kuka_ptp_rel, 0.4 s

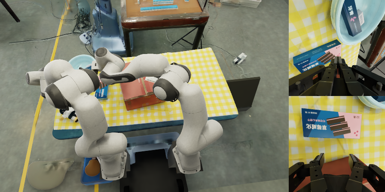R joints 24 37 26 -89 -25 131 -73, 533 264 179, 16 8 -98, 99 -6 16, 51. L joints 2 24 40 -116 -68 111 -40, 542 500 183, 45 -54 -71, 82 -7 57, 1. Camera -194 36 1192, 48 -2 -88, -8 -100 -1

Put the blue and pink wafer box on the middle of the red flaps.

R: PTP_REL {A1 1.45, A2 4.20, A3 -1.85, A4 0.27, A5 -2.25, A6 3.67, A7 2.24}
R: GRIP(51.2)
L: PTP_REL {A1 -0.99, A2 1.12, A3 -2.89, A4 -3.49, A5 -4.05, A6 3.79, A7 3.38}
L: GRIP(0.1)
